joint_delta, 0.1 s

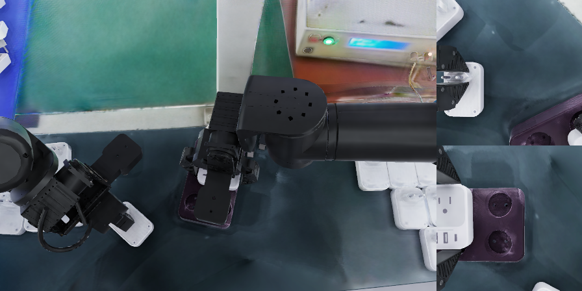R joints -78 -31 99 -109 14 7 81, 350 -4 45, 0 0 -100, 24 97 0, 92. L joints 76 120 58 -126 131 55 47, 271 196 37, 0 0 -100, -67 -74 0, 14. Camera 168 3 757, 32 -1 -95, -3 -100 0

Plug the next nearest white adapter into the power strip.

R499499499496499502501510 L500500500500500500500486
